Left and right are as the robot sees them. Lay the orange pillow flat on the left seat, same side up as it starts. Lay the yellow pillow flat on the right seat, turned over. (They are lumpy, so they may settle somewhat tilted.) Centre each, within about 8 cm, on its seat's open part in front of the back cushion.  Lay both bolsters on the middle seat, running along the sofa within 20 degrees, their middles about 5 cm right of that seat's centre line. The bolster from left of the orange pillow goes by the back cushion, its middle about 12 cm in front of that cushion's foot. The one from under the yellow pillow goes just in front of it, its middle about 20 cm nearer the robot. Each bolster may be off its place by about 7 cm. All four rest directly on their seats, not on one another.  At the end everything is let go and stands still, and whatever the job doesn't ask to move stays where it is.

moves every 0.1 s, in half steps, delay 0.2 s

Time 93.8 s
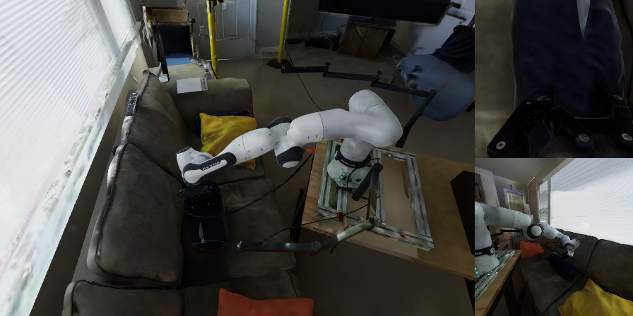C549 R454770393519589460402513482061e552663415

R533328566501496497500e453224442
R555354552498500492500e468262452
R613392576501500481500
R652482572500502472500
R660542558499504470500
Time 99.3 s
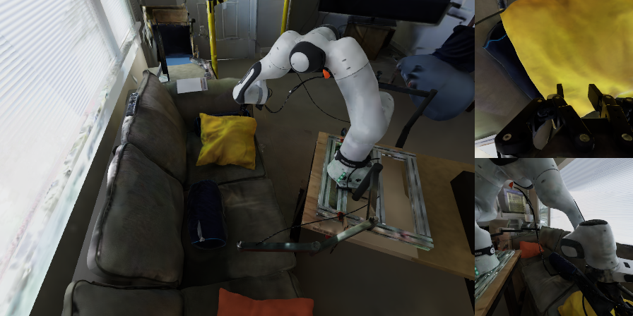C549 R506718538473592526473519406041e570585453

R502542580507486505500e526556573
R497534566507488505500e523550565
R501538571507488505500
R504540576509488504500
R507544581509486504500
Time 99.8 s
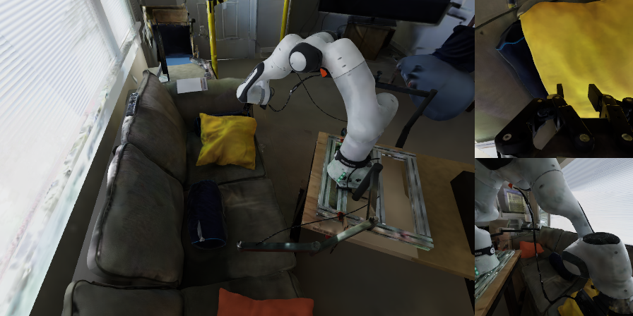C549 R511725549471591528479523405041e573591463

R500538569506488503500
R502540572506488503500
R503540577509488504500
R505542580509488504500
R501538571509490504500
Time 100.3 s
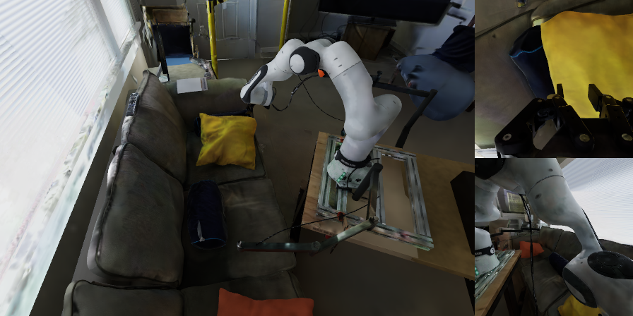C549 R516732560470591530485527405041e577600471

R502534568507490505495
R497530559507490505495
R492524555507492505500
R492520551506492503500
R491516544505494504500
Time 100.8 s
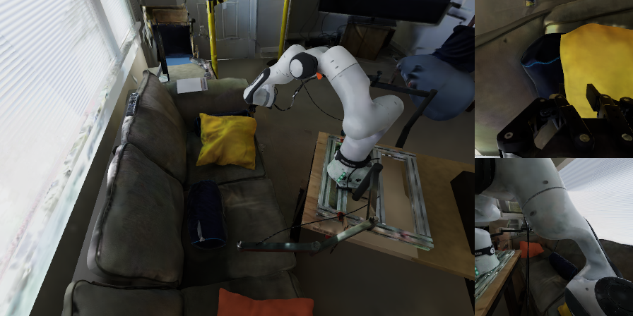C549 R521739570470590532490531405036e580609477

R490512538505494504500
R491510533503494505500
R492508530503494505500
R492508530503494505500
R492508530502496503500
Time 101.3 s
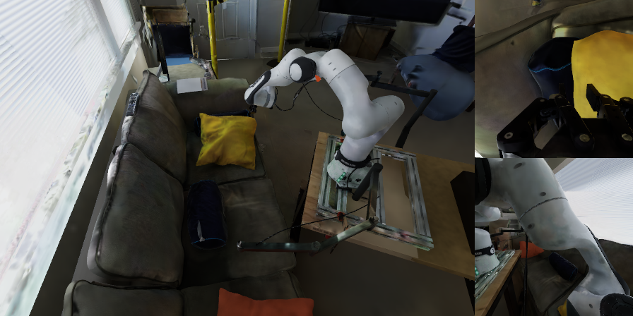C549 R522743575469589534493533406036e581614480

R490506527500496504500
R489504520
R488502516
R488500511
R487498510
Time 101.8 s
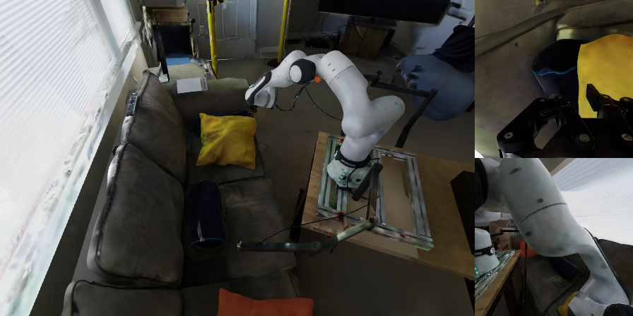C549 R523744578469588535493535406036e582617481

R487498510
R491498508
R494500506
R497500502
hold
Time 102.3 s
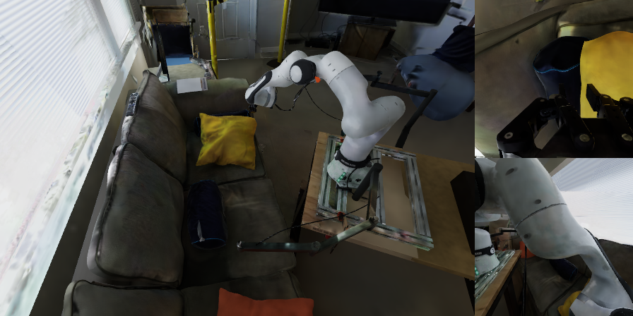C549 R522744579467588534494534406036e583618481

R498502497
hold
hold
hold
hold
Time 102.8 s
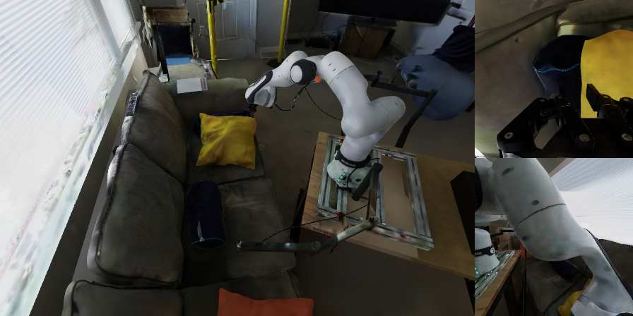C549 R521744580466588534494534406036e584618482

R497514518507496492500
R491530537513494486500
R487546554516490479500
R479556560518492478500
R473560566520492479500
R470560568522490478500
R473546553517494486500
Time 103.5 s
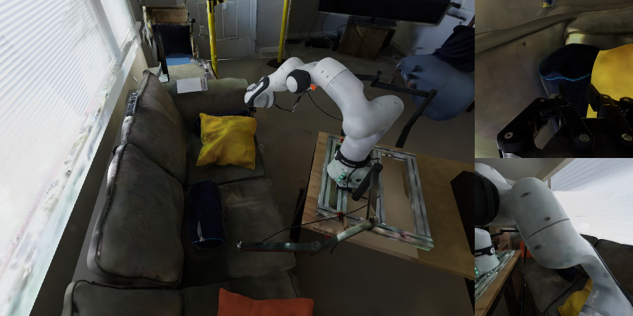C549 R522748585472589536502538408036e580626480

R475532537512496493500
R478520522509500499500
R482510517505502501500
R486508512
R489510509
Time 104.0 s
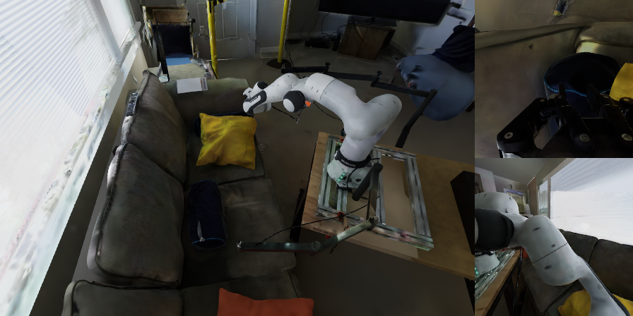C549 R520758591479588542511545411036e578645477

R493514500
R496518493
R497520486
R497526479
R496526470
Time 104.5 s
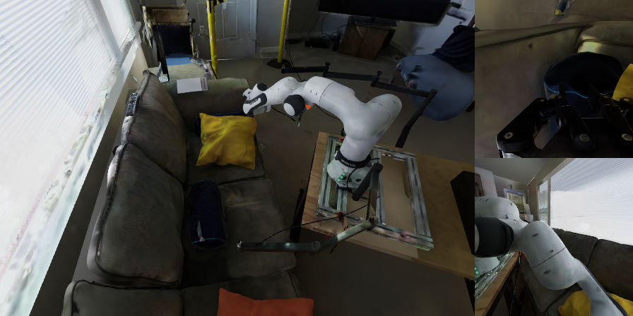C549 R519760592478588543511546412036e580650476

R498528460
R498526441
R502524423
R505522407495502499500e468420497
R506522393491502496500e467410496
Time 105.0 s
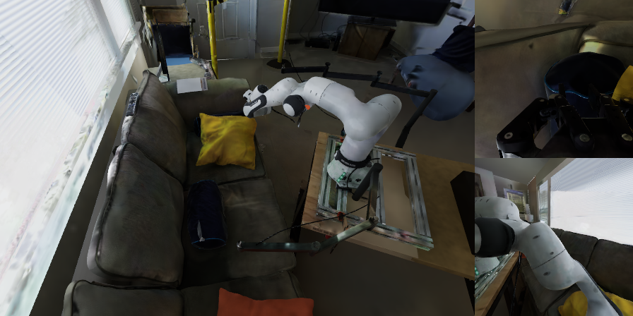C549 R519760592477586546510550414036e579649476

R508522385488502495500
R508524378485502497500
R511524374485502497500
R513526370484502496500
R516526367485502495500
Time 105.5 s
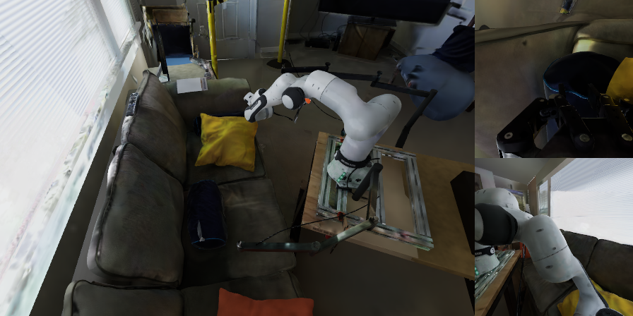C549 R519759585476584549509552415036e576640476

R517528366484500493500
R512510387473504497500
R505492412462508501500
R497466446449510504505
R490444478440514509505
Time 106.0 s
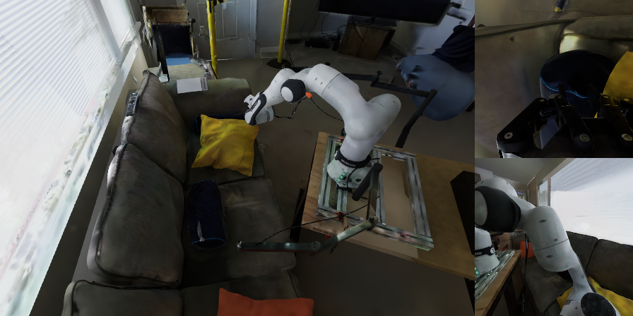C549 R520758575476585547509551414036e574631476

R482422508440514511506
R476402539446516515500
R484422537463514512500
R488454523480510509500
R489488502491508505500
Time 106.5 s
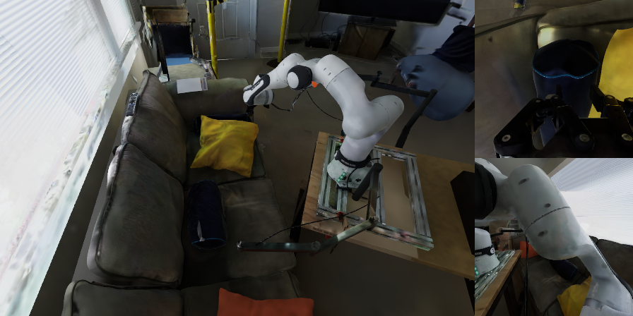C549 R518748575474595518502519402044e581622480

R487506489495506503500
R486508487497506502500
R491504492498506501500
R494500497
R496498500
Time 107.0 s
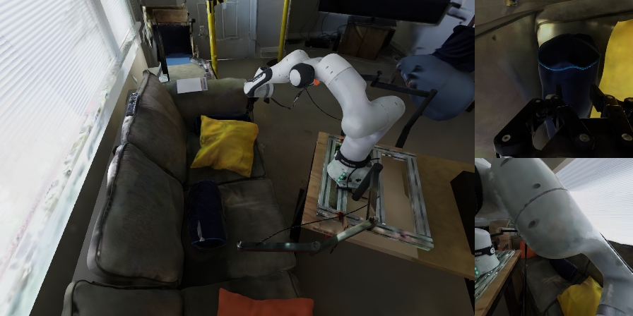C549 R517744577472595513499514401044e583621482

R499496503
R500498504
R502498503
hold
hold
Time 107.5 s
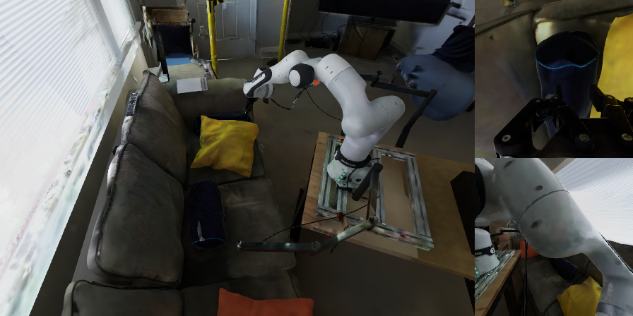C549 R516744576472595513497513401044e583622482

hold
hold
hold
hold
R497514506501498502500
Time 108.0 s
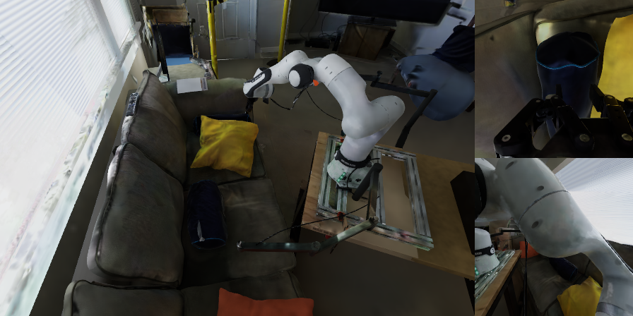C549 R516744577472595514497513401044e583622482

R491530512
R486544515500496504500
R480556518500496507500
R479562519500494507506
R477562520500494507506
R482552517500494507500
R487542514499494505500
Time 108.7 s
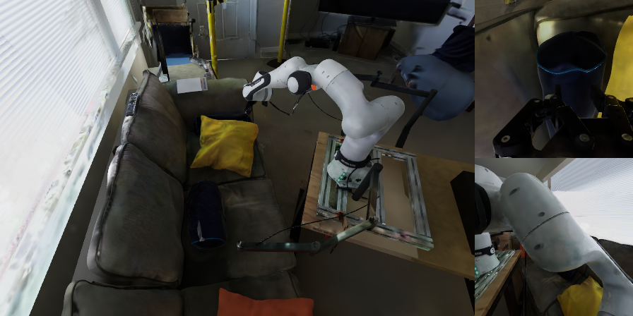C549 R514751578471595514497514401048e582631482

R492536509499494505500
R493532508498494504500
R497532506
R499532505
R501530497
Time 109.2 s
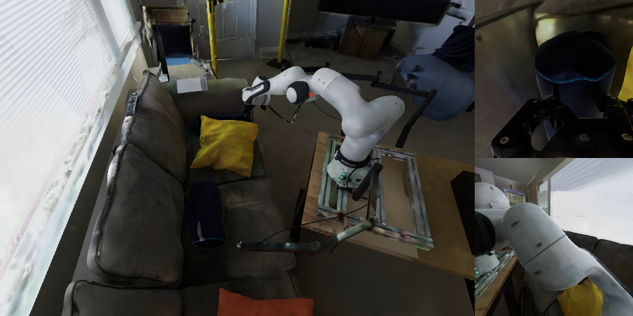C549 R512758580469594514498514401050e583642481

R502526492
R503520489
R504518486498496501490
R503522482497496502490
R505526476496496500493
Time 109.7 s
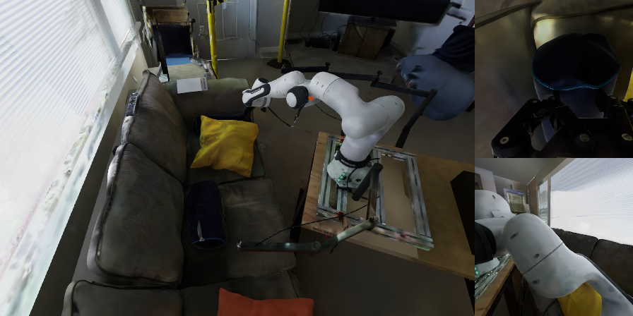C549 R512762580468594514498514401050e584647480

R505530469493494500500
R506530471493494500460
R507528473494496501460
R507528473494496501463
R507530468493496500472
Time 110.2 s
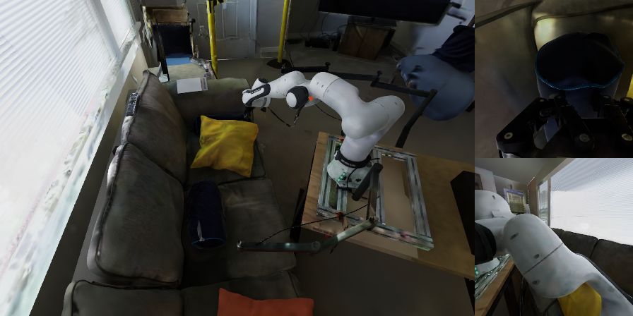C549 R512761580468594515498515401032e584647480

R507532468493496500473
R507530468493496500473
R507530468493496500474
R507532468493496500490
R507530468493496500490
R507530468493496500490
R507530468493496500490
R507530468493496500490
R507530468493496500490
R507530468493496500490
R507530468493496500490
R507530468493496500490
R507530468493496500490
R507530468493496500490
R507530468493496500490
R496492470493496500490
R488452470493496500490
R471412470494496501490
R458376475495496503490
R443348482496496509490
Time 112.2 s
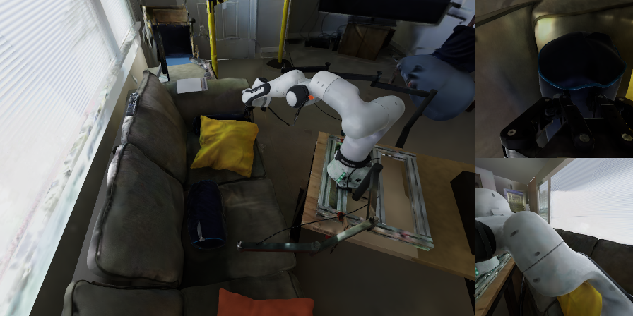C549 R512760580468594514498514401026e583644480

R435334487497500511490
R429330488496502514490
R424332488496504516490
R421332487496506516490
R422332489496508516490
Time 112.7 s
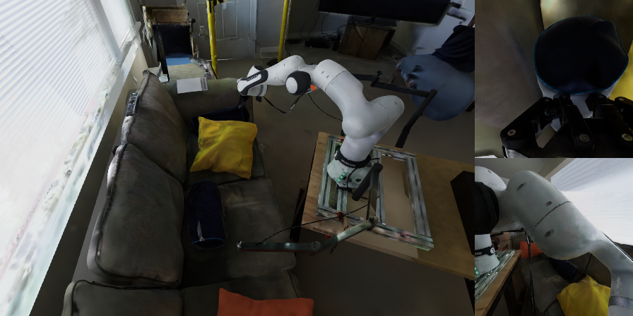C549 R500737579464592514502516401026e580628480

R425330490496510514490
R431326491495510512490
R455366498496510509490
R460364498497510506490
R462362494496510505490
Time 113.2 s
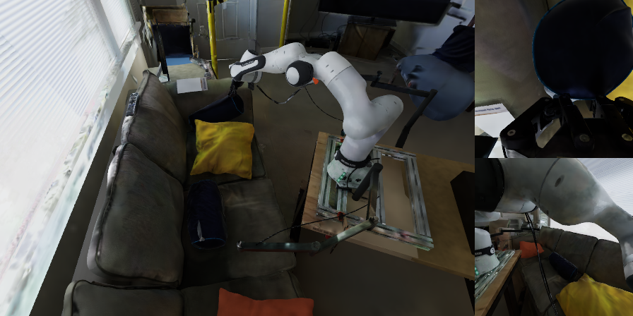C549 R484712576458590513500514401027e577616477

R458348483495512503490
R453332474495512503490
R461328453495516499490
R469332435492520498490
R490346411492528493490
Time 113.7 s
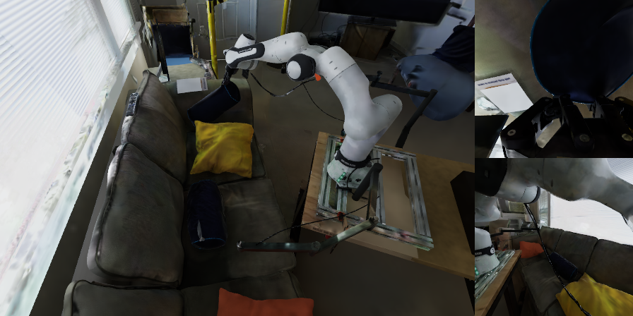C549 R474688573455588515493513401026e575606473

R510360393491532492490
R534378374490538490490
R551388360489542488490
R555422395492532491490
R558440404496528493490
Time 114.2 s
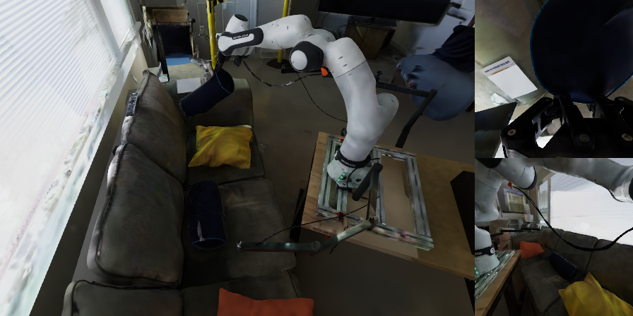C549 R467665561457588518478509403026e574590462

R559454413497528495490
R558458412499530494490
R547462425500524496490
R543460418501524497490
R545462414502526499490
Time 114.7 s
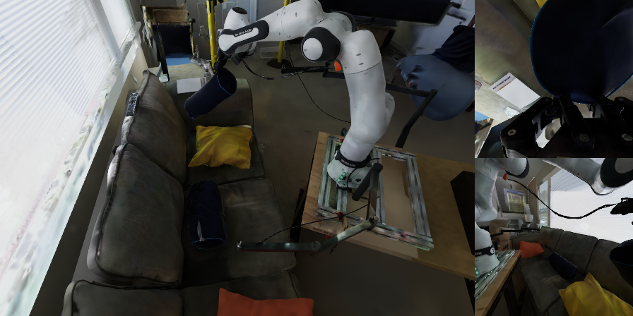C549 R472655542465591521458504410026e578572447

R549464408502528499490
R544468420502522499490
R545470417502524499490
R548474415503526501490
R549476409504528500490
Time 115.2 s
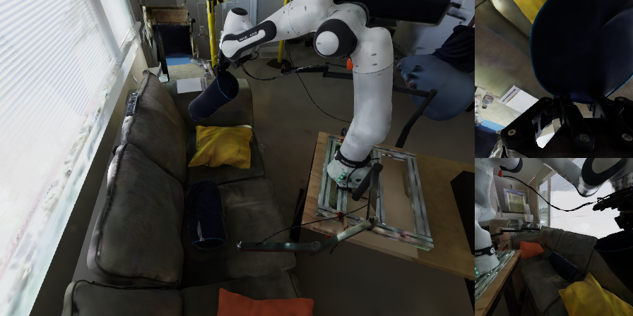C549 R476652527470592524443503418026e583563437

R543478422505522501490
R543478418504522502490
R544478415504524502490
R547478409504526502490
R540476424504520502490
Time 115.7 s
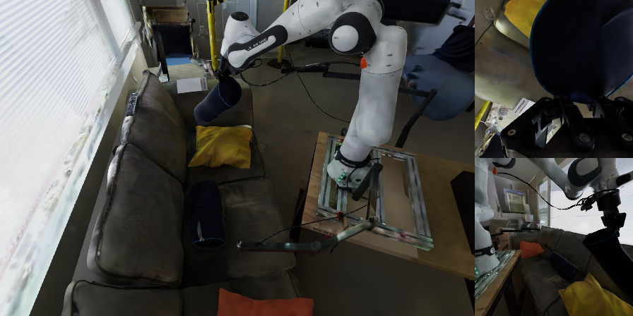C549 R481651514475593528431503427026e589557430

R539478420504520502490
R541480419504522502490
R546482411504526502490
R541480426504520502490
R543484422503520501490
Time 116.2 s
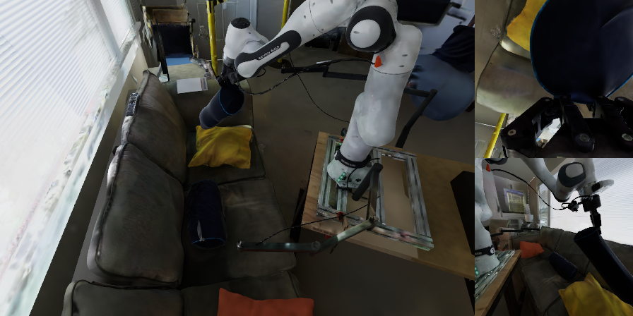C549 R486652500479593531420503440026e596553424

R545488421503520501490
R545492414503522501490
R539490427504518500490
R538494425504516500490
R538498425504516500490
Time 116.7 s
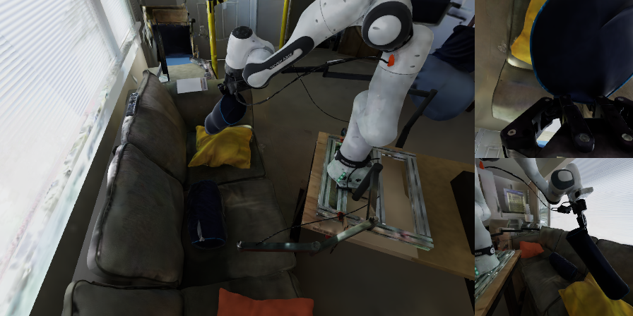C549 R491655484484593533411501454026e603550420

R540504422504518500490
R535500436506514499490
R535504436506512499490
R533508437506510499490
R534516430507512500490
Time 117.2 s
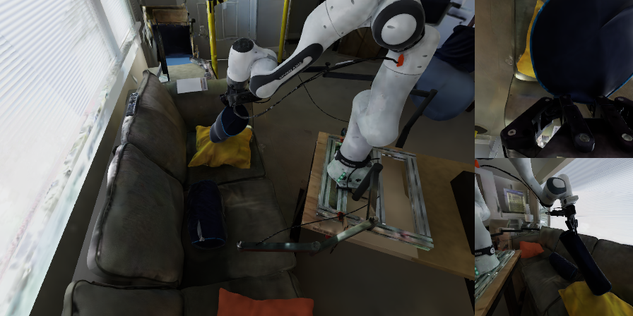C549 R495660469488593534406500465026e606549418

R530508444507508500490
R528514445507508500490
R526520446507506500490
R530530439505506501490
R527528447504504500490
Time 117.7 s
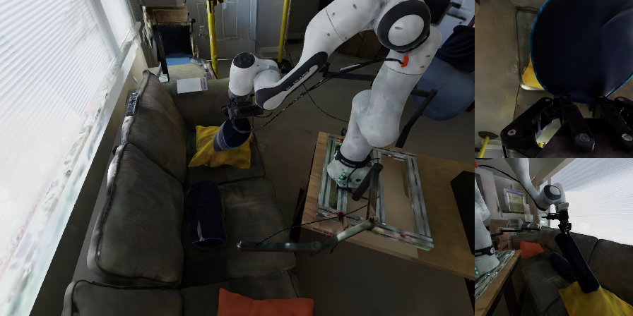C549 R499666457490593534404500472026e607549416

R527538447
R526548448504502500490
R527560443504504500490
R523554455
R524560454
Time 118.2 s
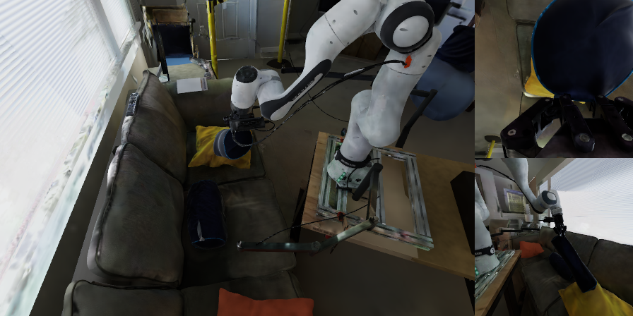C549 R501673445491593534403499476025e606549414

R523568455503502498490
R524576449503504498490
R522568462503504498490
R524570461505504497490
R525570458504504495490
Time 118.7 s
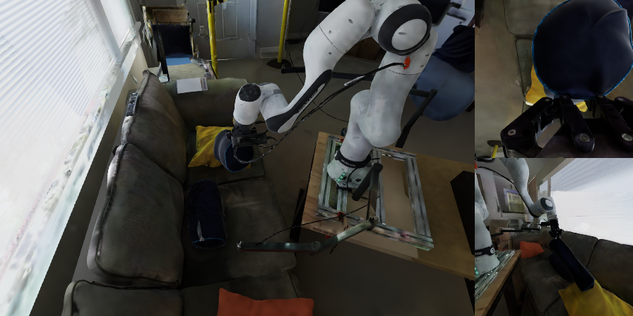C549 R504682433491594534402498479025e603550413

R528574452502504496490
R526560464
R529558458
R529554451500502496490
R530556439
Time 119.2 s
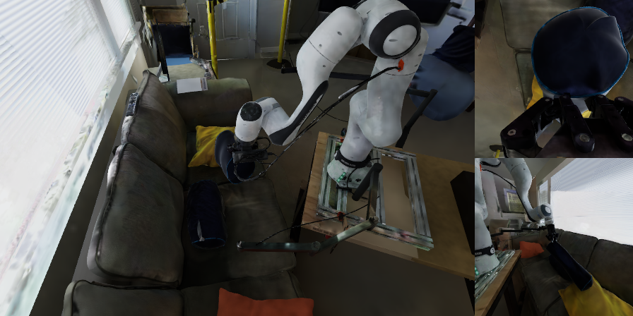C549 R505693423492594533402498480026e596552411

R528558429496500498490
R525560423495500499490
R521558421493498500490
R520558422493498500490
R517558421490498499490
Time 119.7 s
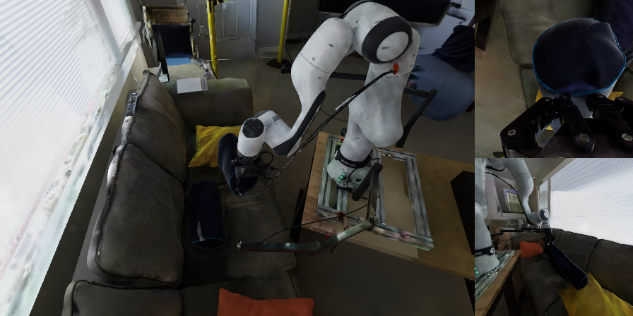C549 R510703410494595531402500483026e589555408

R513556421490496499490
R511560422490496499490
R506562423487498498490
R505564424487498498490
R504568426487498498490
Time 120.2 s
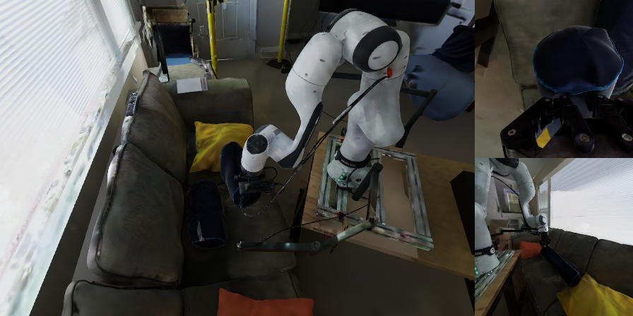C549 R513713398495597525402500482026e583559405

R504572426487498498490
R504572426487498498490
R506576425485498497490
R505578428485498497490
R505580433485498497490
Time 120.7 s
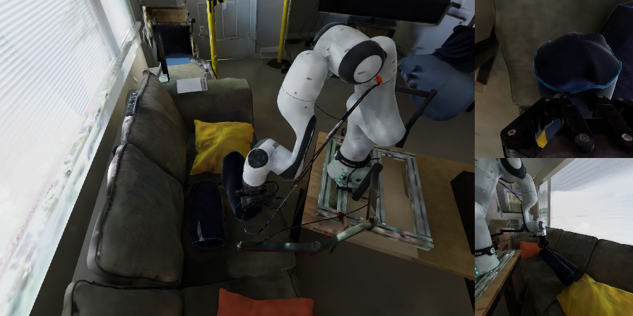C549 R516725385496598518402499482026e574566401

R504582435485500497490
R503582434485500497490
R504580435485500497490
R505584437485500497490
R506588439485498497490
